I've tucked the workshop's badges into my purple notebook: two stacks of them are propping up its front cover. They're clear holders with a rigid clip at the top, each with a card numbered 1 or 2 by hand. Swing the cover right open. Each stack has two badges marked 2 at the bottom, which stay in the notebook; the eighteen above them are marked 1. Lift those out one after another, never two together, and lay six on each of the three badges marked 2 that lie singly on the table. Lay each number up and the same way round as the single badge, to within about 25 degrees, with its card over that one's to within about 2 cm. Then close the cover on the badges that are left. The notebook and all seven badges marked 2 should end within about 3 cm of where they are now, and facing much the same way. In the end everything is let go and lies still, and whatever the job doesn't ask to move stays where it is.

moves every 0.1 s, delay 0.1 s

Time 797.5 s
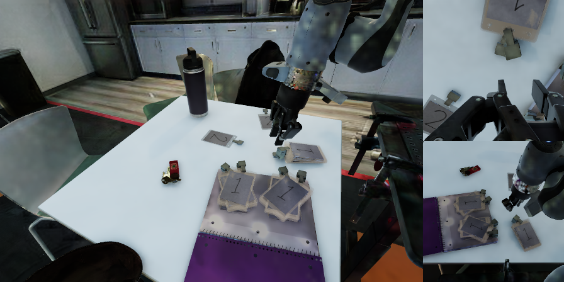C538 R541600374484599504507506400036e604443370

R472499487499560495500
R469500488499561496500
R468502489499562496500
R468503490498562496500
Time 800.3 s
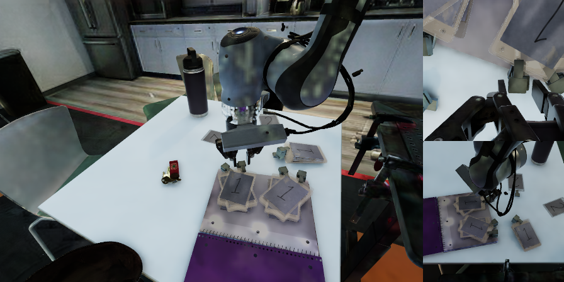C538 R515611362504600508401505489036e585456357

R501497501
R502498500
R502498500
R502498500
R502498500
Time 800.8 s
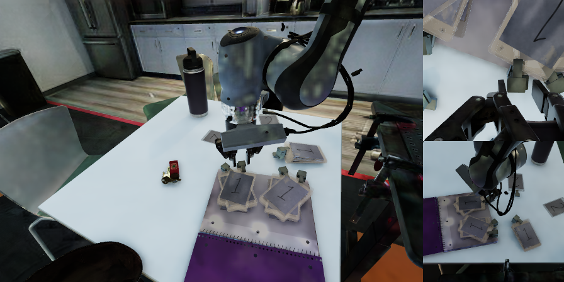C538 R515611362504600508401505489036e585456357

R502498500
R502498500
R502498500
R502498500
R501498500
R501498500
R501498500
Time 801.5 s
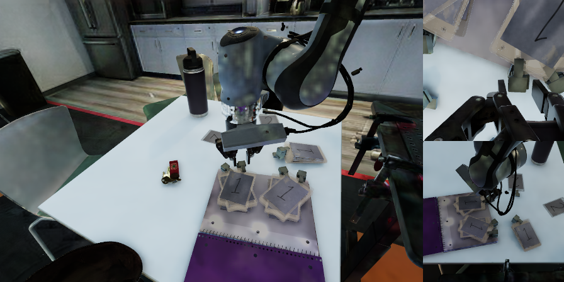C538 R515611362504600508401505489036e585456357

hold
hold
R502500499
hold
hold
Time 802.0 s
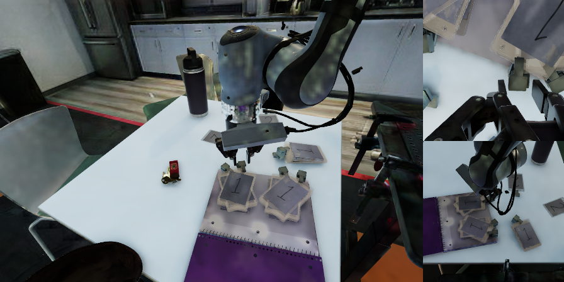C538 R515611363504600508401505489036e585455357

hold
hold
hold
R499500500500501501464
R499500500500502501464
